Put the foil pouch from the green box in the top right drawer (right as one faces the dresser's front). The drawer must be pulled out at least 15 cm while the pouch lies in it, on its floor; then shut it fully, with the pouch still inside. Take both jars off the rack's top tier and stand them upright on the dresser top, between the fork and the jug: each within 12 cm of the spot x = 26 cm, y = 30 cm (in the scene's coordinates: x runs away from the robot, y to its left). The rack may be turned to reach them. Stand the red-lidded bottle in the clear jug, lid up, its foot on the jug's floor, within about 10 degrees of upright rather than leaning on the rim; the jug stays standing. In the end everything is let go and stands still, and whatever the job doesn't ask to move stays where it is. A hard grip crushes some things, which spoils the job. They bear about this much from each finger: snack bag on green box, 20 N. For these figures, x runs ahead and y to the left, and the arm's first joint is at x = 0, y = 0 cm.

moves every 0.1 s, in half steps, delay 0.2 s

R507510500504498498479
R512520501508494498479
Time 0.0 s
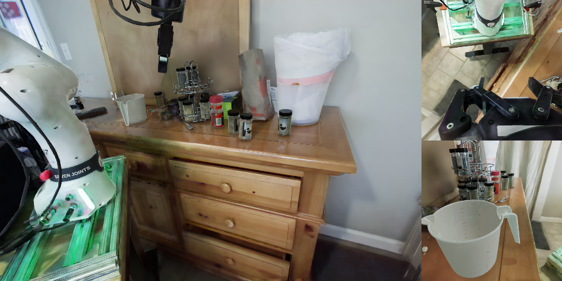C527 R466520389471596499479494598087e370443359

R526544501518488495482
R538566501526484493492
R552594501540476491500
R561612503548472489500
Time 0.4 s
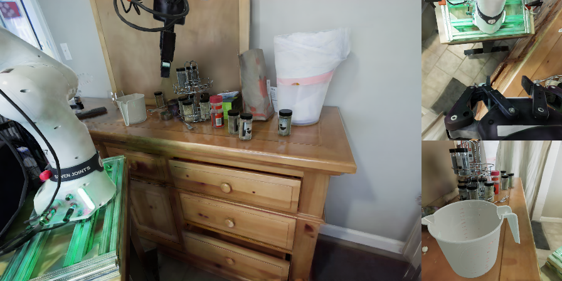C527 R469523389472596502476491597065e372443359

R569626505554468488500
R573632506555466486500
R575634507555466486500
R578632506555464486500
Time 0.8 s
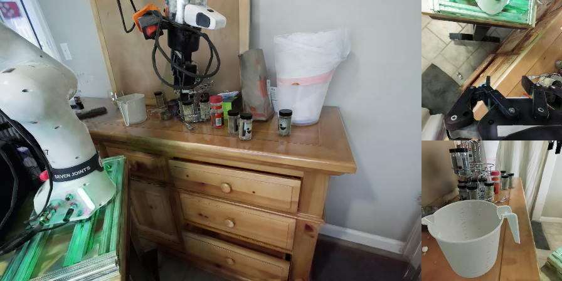C527 R478538389476595520462472588065e379441357

R580630503552466487500
R582630500551466486500
R586632498546468485500
R592636497542468485500
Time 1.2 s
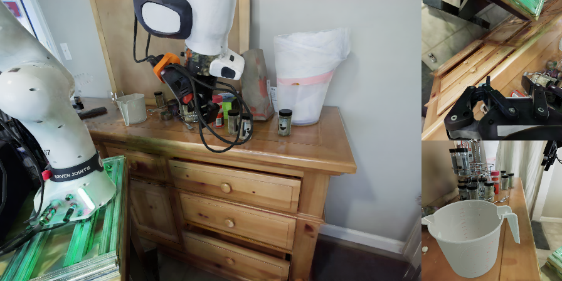C527 R487559390477585547445449566065e401438359

R590648498534470485500
R583658503531470490500
R571668509527474492500
R563676514525476495500
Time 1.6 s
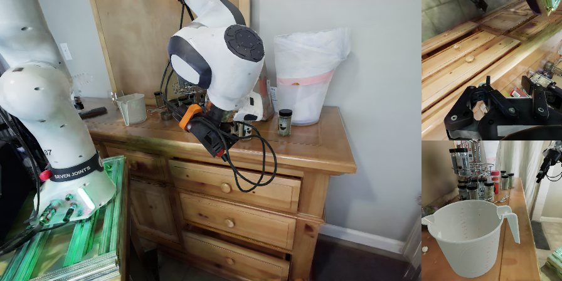C527 R496575391477577560434442549065e425442368

R553680519519482496500
R544680525516488498500
R536662525513492499500
R534642525511494498500
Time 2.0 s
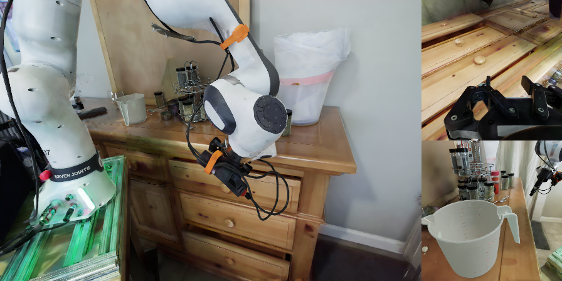C527 R502603394473571565428440536065e454459379

R532608517509496497500
R533580512508498496500
R530546506506500494500
R527520503504500493500
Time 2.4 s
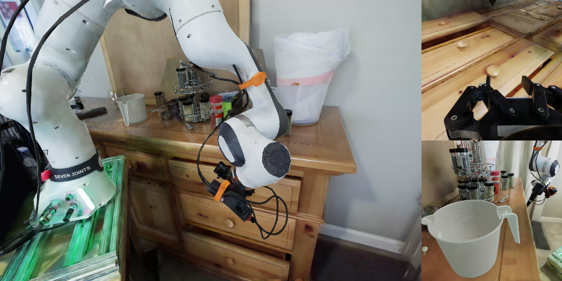C527 R503621397470569566428438532065e466473381

R523504501503500495500
R519496501503502495500
R516496501
R512498501
